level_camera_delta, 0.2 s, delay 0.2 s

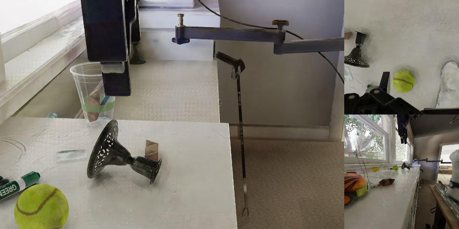R -43 108 403, 1 96 28, -2 28 -96, 88. Camera 344, 0 36 93, 100 0 0

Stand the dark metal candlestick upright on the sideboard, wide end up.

R490531573493505495500
